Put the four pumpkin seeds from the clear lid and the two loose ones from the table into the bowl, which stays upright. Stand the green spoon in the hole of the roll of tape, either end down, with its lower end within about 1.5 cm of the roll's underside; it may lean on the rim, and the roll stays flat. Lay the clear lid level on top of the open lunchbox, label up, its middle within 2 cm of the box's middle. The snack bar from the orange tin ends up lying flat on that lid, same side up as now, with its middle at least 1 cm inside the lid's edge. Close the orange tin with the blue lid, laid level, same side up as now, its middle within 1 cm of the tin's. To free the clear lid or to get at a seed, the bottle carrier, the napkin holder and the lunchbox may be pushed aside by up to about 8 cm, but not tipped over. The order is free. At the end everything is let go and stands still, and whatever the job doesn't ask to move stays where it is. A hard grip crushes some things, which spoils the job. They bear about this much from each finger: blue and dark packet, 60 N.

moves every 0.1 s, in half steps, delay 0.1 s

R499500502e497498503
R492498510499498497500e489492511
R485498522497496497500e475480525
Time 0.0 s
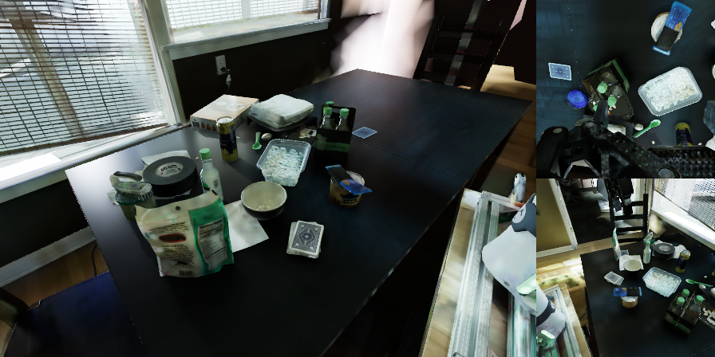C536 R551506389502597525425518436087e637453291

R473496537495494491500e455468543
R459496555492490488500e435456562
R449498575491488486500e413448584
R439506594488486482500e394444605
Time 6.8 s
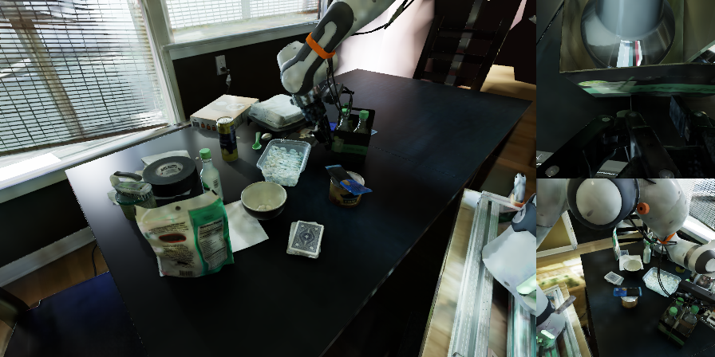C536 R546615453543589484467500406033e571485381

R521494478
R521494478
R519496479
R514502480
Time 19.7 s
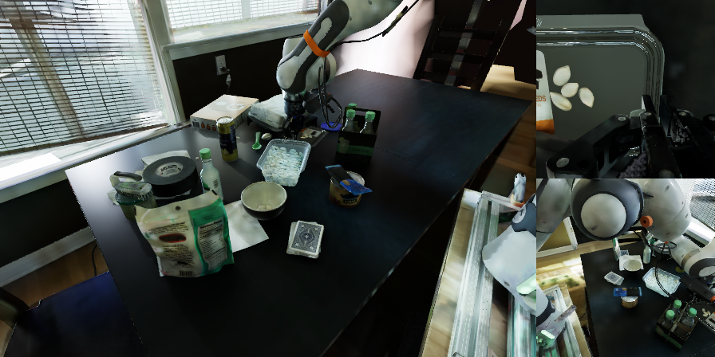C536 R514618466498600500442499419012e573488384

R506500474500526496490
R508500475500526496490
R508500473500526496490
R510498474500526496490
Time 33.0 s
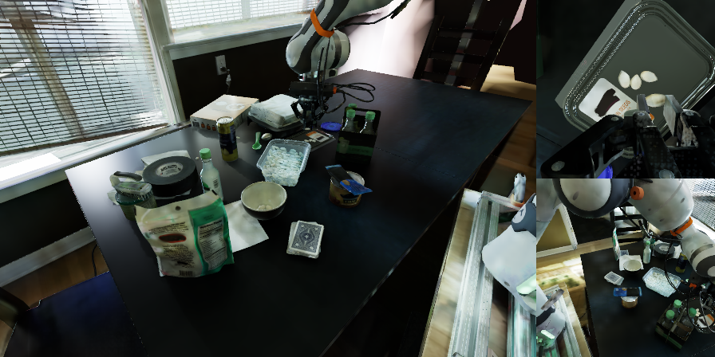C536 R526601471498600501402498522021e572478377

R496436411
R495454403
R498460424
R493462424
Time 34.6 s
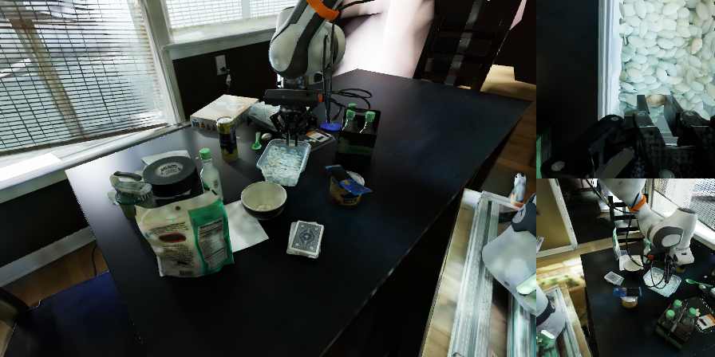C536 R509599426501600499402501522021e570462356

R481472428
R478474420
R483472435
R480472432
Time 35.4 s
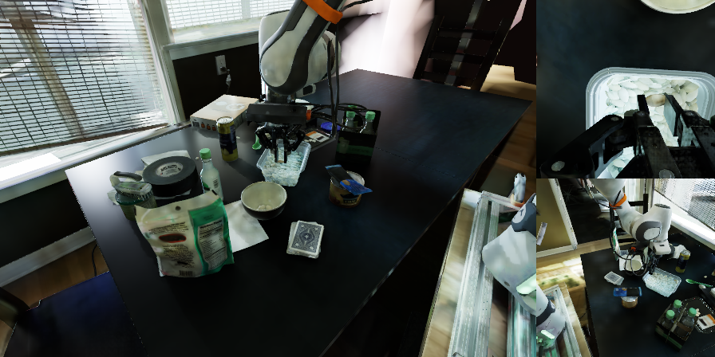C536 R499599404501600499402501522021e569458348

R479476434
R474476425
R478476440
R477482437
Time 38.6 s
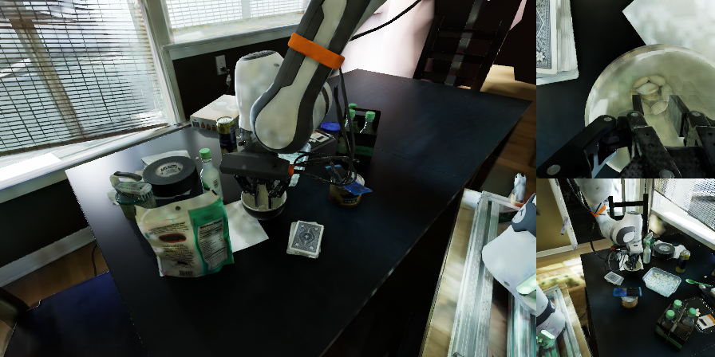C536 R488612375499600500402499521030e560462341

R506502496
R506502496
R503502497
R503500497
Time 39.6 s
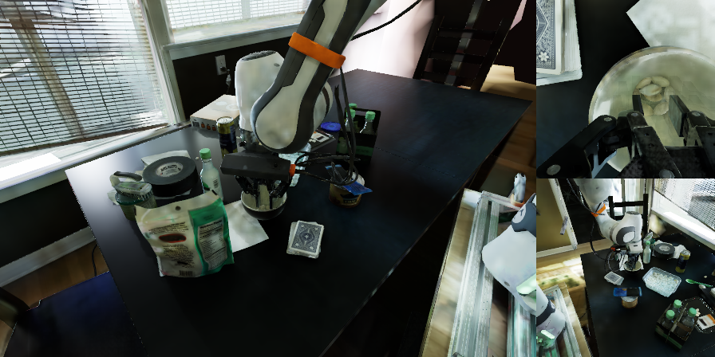C536 R489612374500600500402500521030e562461340

R499392502
R502372501
R504368501
R508370501
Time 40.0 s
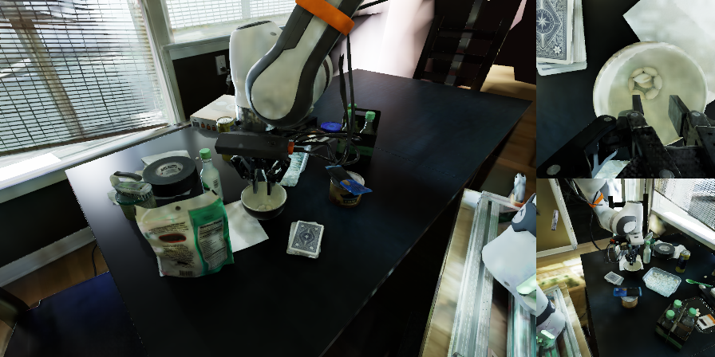C536 R488596375500600499402500520030e569455337

R508412501
R508452501
R506488500
R504508501
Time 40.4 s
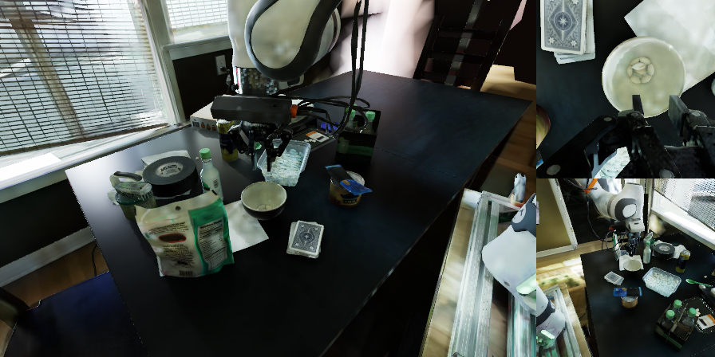C536 R489583374500600499402500519030e577450334

R501512503
R497510503
R494508504
R492506503
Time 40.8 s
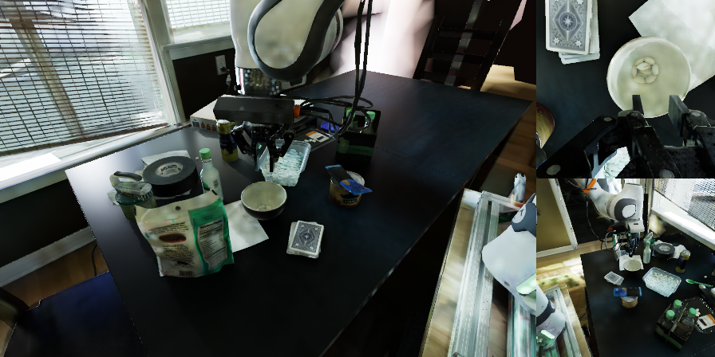C536 R490584374500600499402501520030e578450334

R491506501
R491504501
R489504500
R490502503
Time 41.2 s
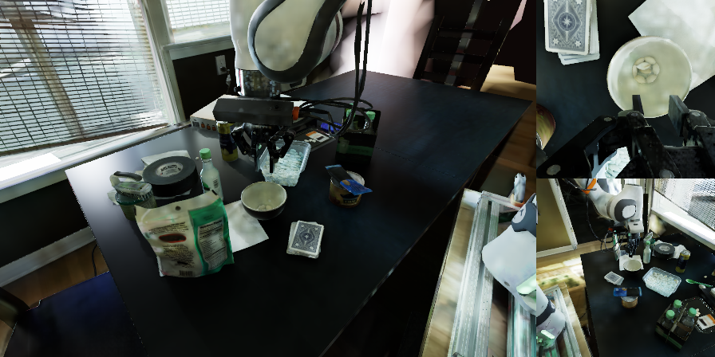C536 R490585374500600500402500521030e577450334

R494500504
R494498504
R497498503
hold
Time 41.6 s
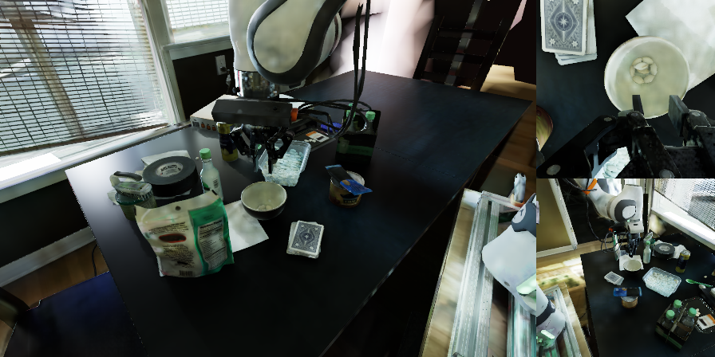C536 R489585375500600500402500521030e577450334

hold
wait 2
R500502522500508500500e494504509
R500506582500526500500e481516531
R508514671500554500500e466534566
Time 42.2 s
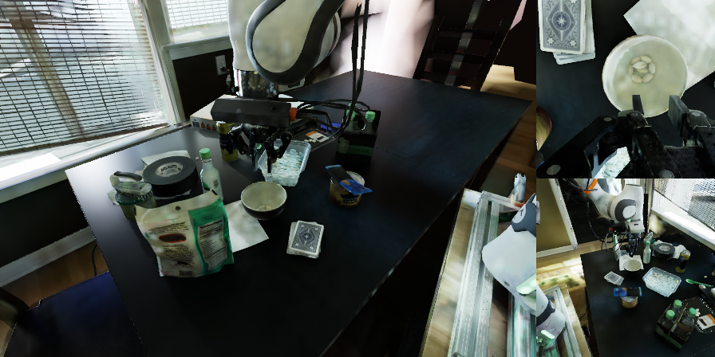C536 R489585377500600500403499525030e576451337

R529528765501582498500e455556609
R529528722499566497500e461550594
R558544761497578497500e465568622
R593554784494592498500e480584643
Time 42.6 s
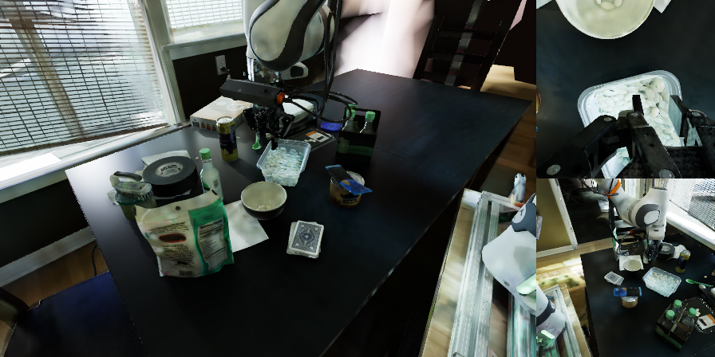C536 R495587413499600502418498557030e573457349

R571542713494572498500e488568613
R609550736496580500500e507582630
R630554727495582502500e525586628
R640552712495582502500e537586624
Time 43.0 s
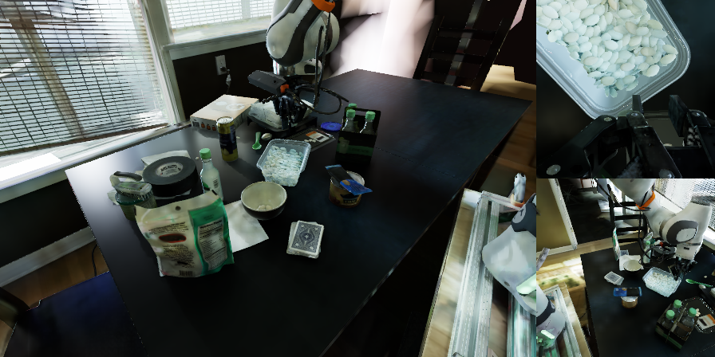C536 R513594450501600503449498586030e573467366

R618542665494564504500e538572601
R562526593494538504500e526550564
R510510536494520504500
R476498501494508504500
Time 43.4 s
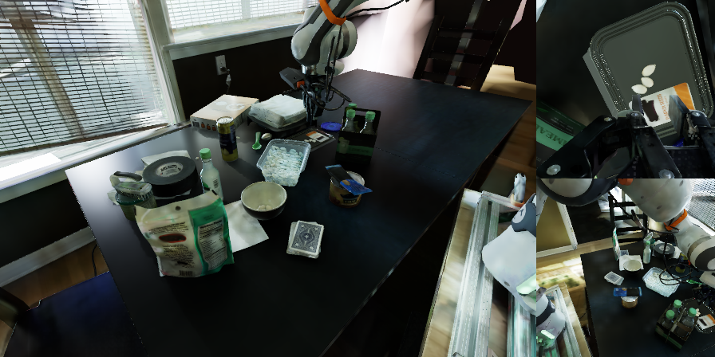C536 R532601472501600502473498596030e577475377

R470492488495504502500
R481490488
R490492492
R498494495
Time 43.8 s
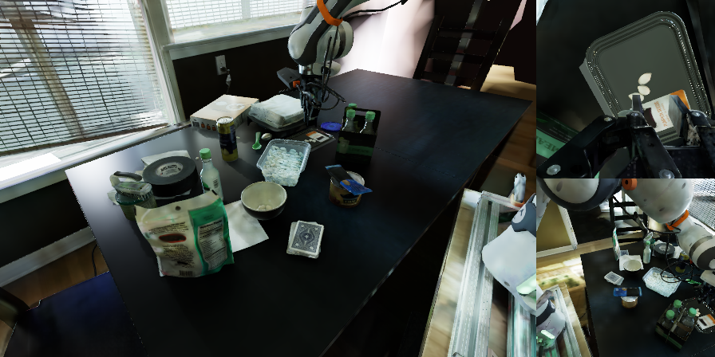C536 R528600471501600501474499597030e576476378

R499496497
hold
hold
hold
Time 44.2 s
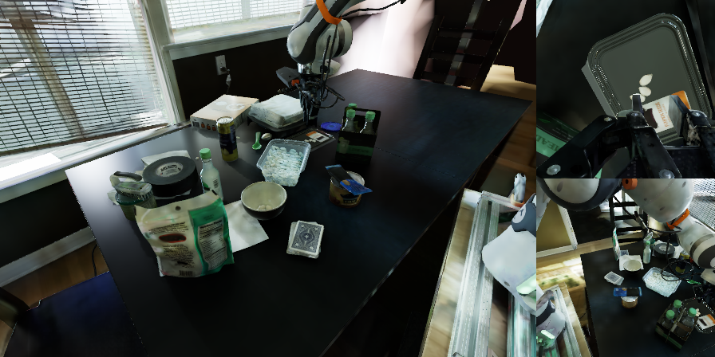C536 R528600471501600500475500597030e577476378

hold
hold
hold
hold
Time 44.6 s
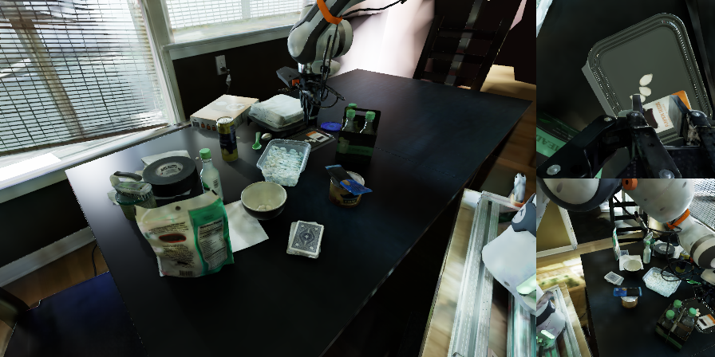C536 R528600471501600500475500597030e577477379

hold
R497530501500510500500
R496554500500518500500
R494572504500522500500
R493560508502516501500
R489556513504510501500
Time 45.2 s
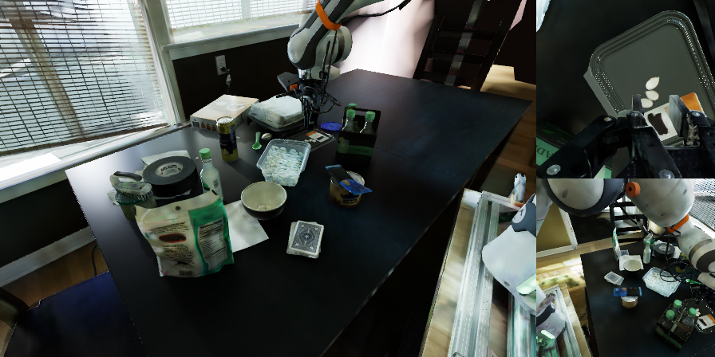C536 R528608469501600498483502599030e576480380

R490546515506504502500
R490540515506502502500
R490538513
R490530513
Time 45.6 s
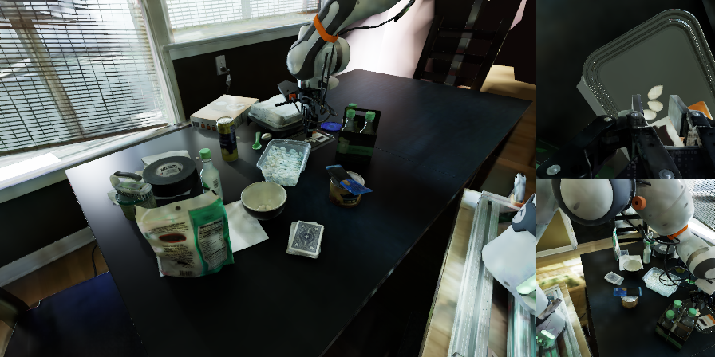C536 R528612470501600498484502599030e575483382

R491526512
R491524512
R491520512
R492520510
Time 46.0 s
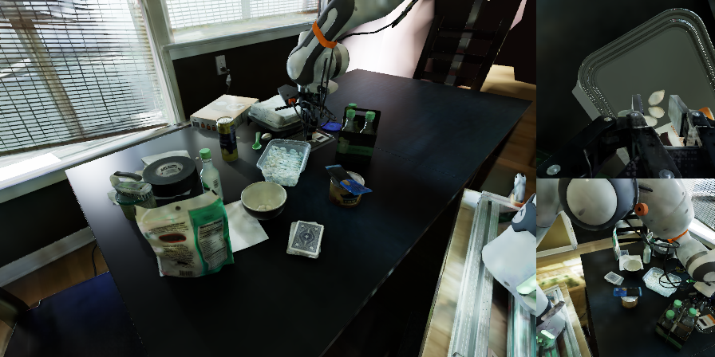C536 R528615470501600498484502599030e574485383

R492518510
R493516508
R493516508
R493516508
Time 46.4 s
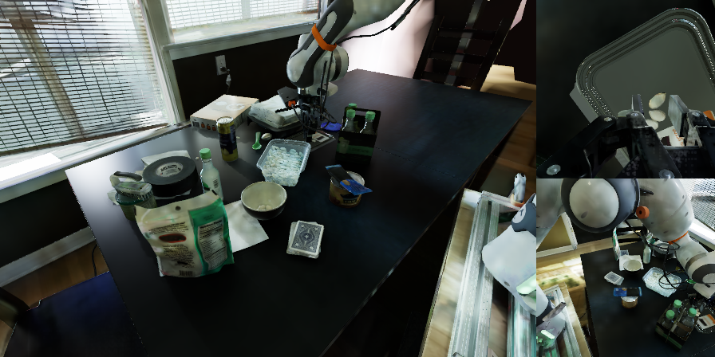C536 R528617470501600498484502599030e574486384

R493514508
R493512508
R493508508
R492508510
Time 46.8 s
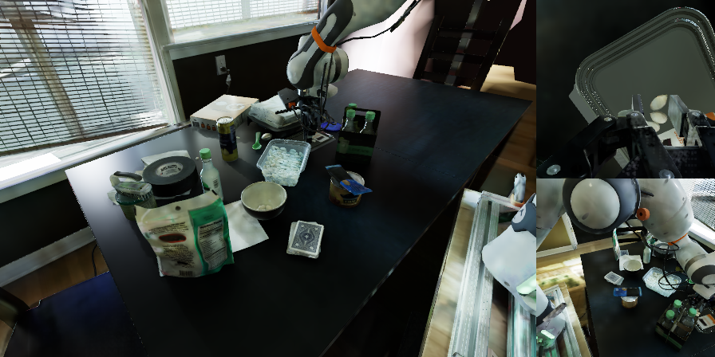C536 R528618470501600498485502599030e574486384

R493506506
R496504505
R500502504
hold
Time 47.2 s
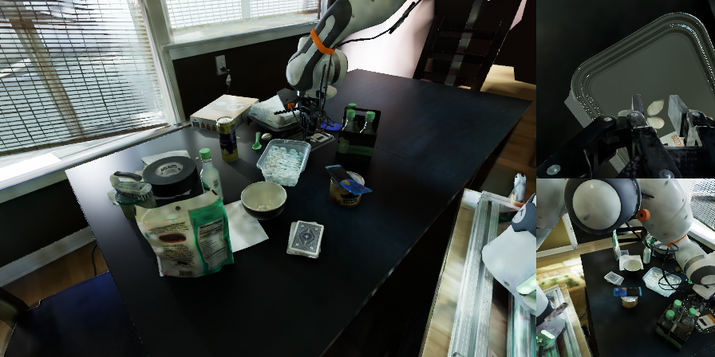C536 R527618471500600500485500599030e573487384

hold
hold
hold
hold
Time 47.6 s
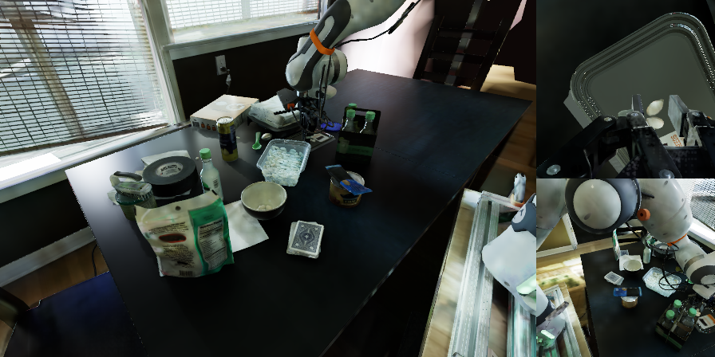C536 R527618471500600500485500599030e573487384

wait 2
R501502498500500500469
R501502498500500500469
R501502498500500500472
R501502496498500499482
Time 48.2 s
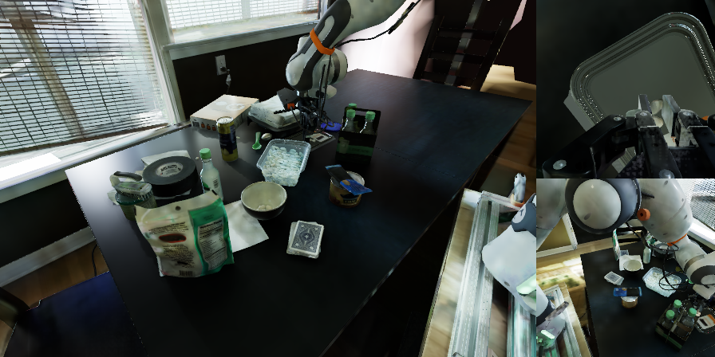C536 R527618471500600500485500599013e573487384

R501502496498500499486
R501502496498500499486
R501502496498500499486
R501502496
R501502496
R501502496
R501502496
R501502496
R501502496
R501502496
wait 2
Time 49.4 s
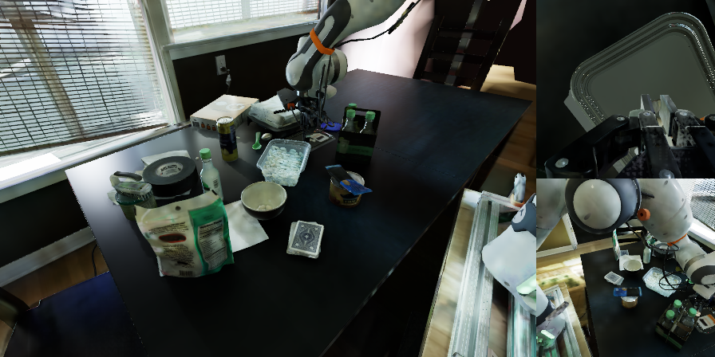C536 R527618471500600500485500599013e573487384

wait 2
R500486500
R500468500500496500490
R498432495500492500490
R497398492502488501490
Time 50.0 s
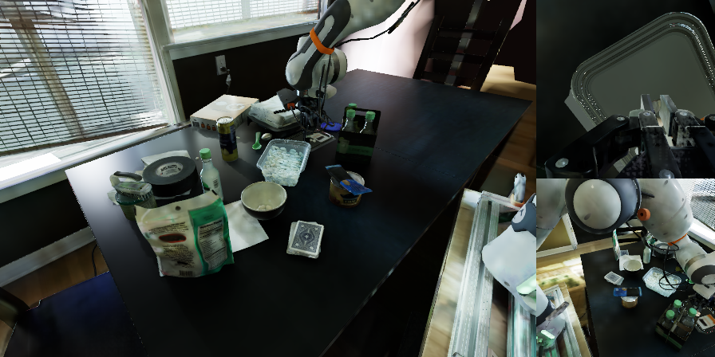C536 R527617470501600498484502599013e573485382

R484364470504482501490
R476342447504478501490
R483370446504482501490
R484400427504482501490
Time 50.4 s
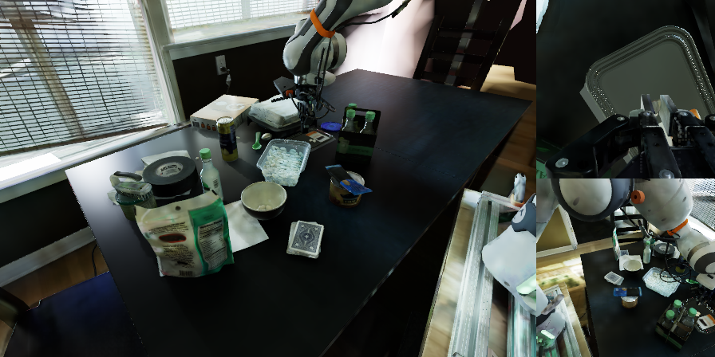C536 R523602467500600498479502598013e574478378

R487430418504482500490
R485446406504482500490
R490456427504486500490
R485460428508486501490
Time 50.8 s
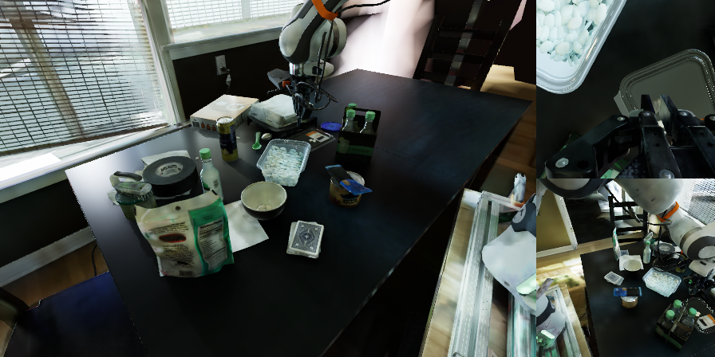C536 R519598456501600496473504596013e575472373

R484464427508486501490
R477468416510484502490
R483468433510488502490
R483468429510488502490
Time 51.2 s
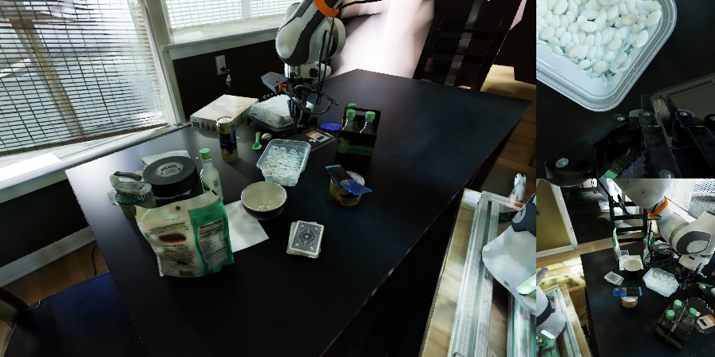C536 R515598445501600496468505595013e574468368

R482468426510488502490
R476470418509488504490
R483470435509490504490
R481470433509490504490
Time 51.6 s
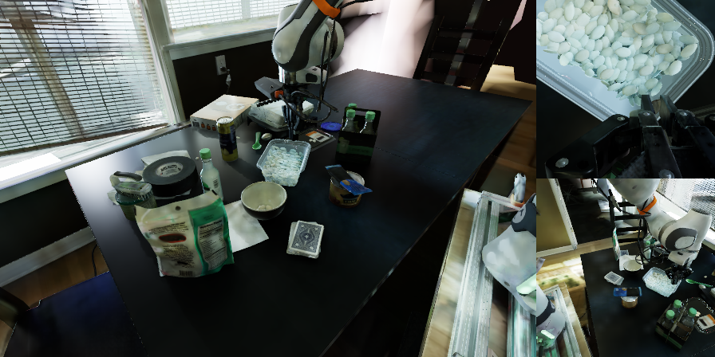C536 R511598434501600495463505593013e574464364

R480470430509490504490
R476472420511488504490
R482470437512490503490
R480470432512490503490
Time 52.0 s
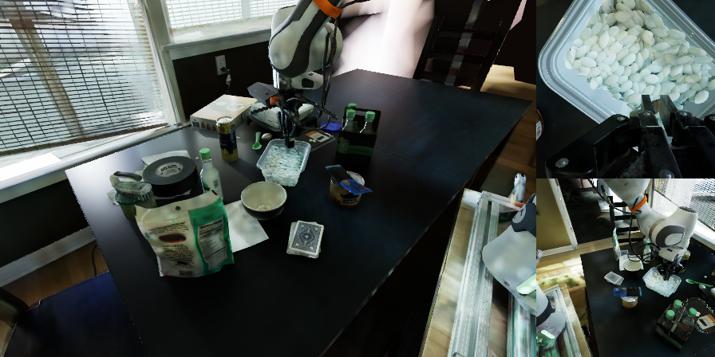C536 R507599424502600495459505591013e573462360

R478470429509488504490
R474472419509488504490
R481472439509490504490
R480472436511490504490
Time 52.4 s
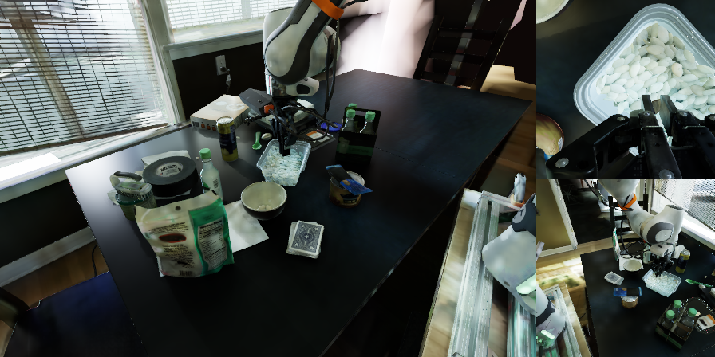C536 R502599413502600495455505589013e572460356

R477472433510488506490
R472474423510488506490
R481472439509490506490
R478474436509490506490
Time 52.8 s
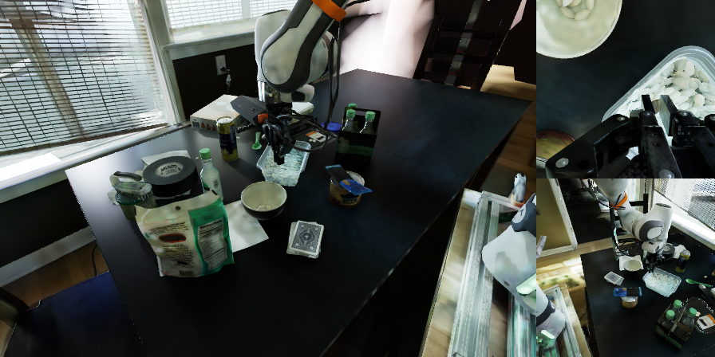C536 R498599402502600496451505587013e572459353

R477474433509488506490
R472476424510486506490
R478476440510490506490
R477484437510490506490
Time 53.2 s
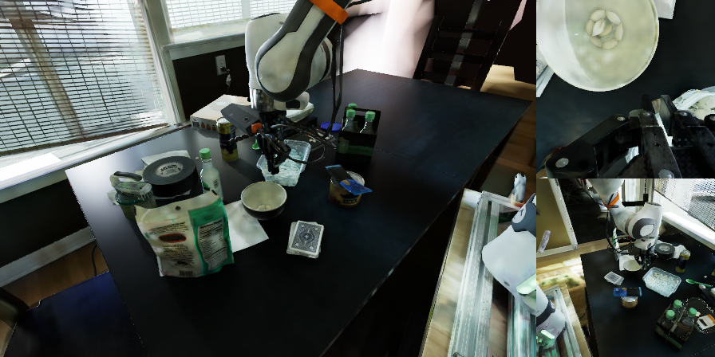C536 R494600391503600496446505584013e570458350

R477492437509488506490
R475498432509488506490
R478496446509490506490
R480508458508490507490
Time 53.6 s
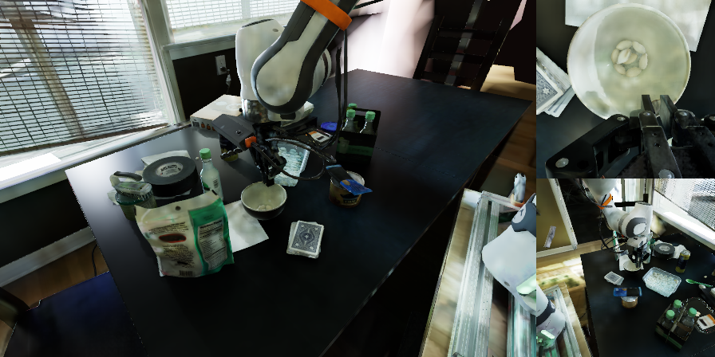C536 R491602381503600497443505582013e569458347

R483518472508490507490
R484526481508492507490
R485526483506492507490
R485516490506494507490
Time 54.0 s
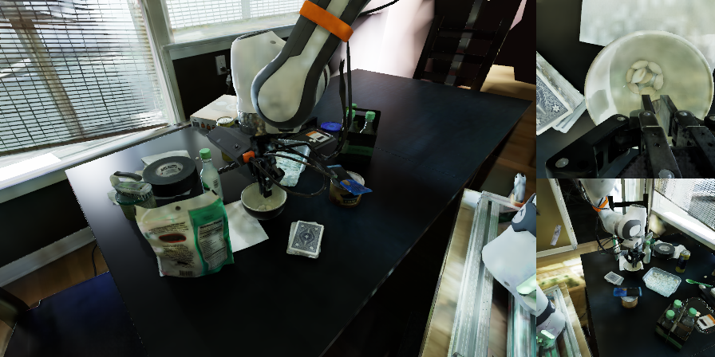C536 R490607376503600497440504580013e566460347

R487510495506494507490
R487504501508494507490
R488504504508496507490
R488500504508496507490
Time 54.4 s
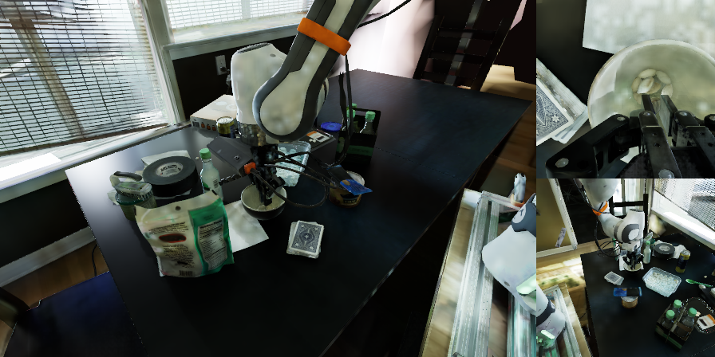C536 R490610375503600497439504579013e564462348

R492500503506496507490
R494500504506496507490
R496500505508496507490
R493498506508496507490
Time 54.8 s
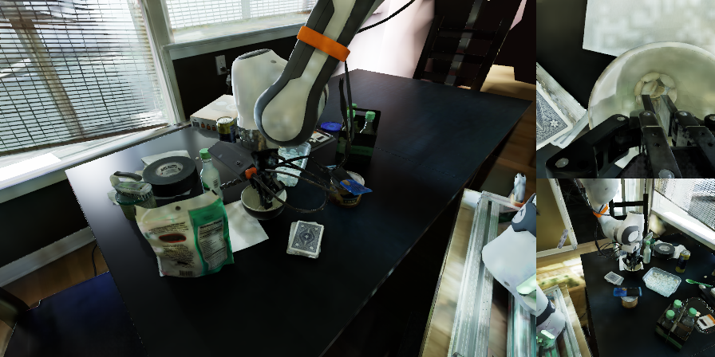C536 R490613374503600497439505579013e563463348

R493492506508498507514
R493488506506498507510
R491484505508498507510
R491484505508498507500
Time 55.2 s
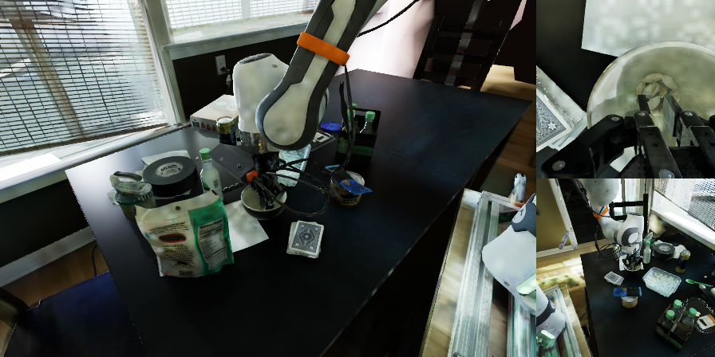C536 R490614375503600497439504579023e562463349

R491484505508496507500
R497484503504498506500
R502486501
R504486501
